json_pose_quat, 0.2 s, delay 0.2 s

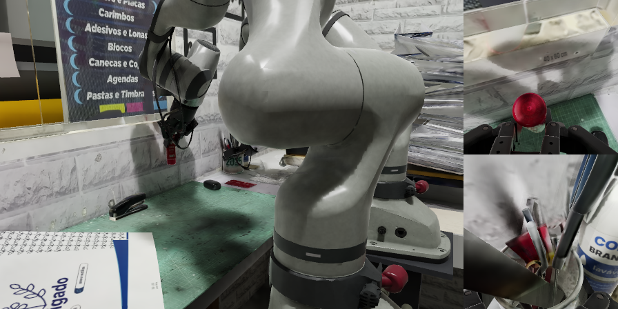R 632 -631 61, 81 -32 -49, -36 -93 0, 88. L 633 -248 180, 55 -18 -81, -32 -95 0, 30. Camera -121 631 372, 50 -84 -20, -86 -51 0
{"right": {"position": [0.632, -0.631, 0.061], "rotation": [0.095, 0.848, -0.158, 0.497], "gripper": 0.088}, "left": {"position": [0.633, -0.248, 0.180], "rotation": [0.048, 0.939, -0.153, 0.303], "gripper": 0.030}}

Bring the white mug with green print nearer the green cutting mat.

{"right": {"position": [0.635, -0.632, 0.060], "rotation": [0.095, 0.848, -0.159, 0.496]}, "left": {"position": [0.634, -0.247, 0.135], "rotation": [0.047, 0.939, -0.152, 0.305], "gripper": 0.000}}
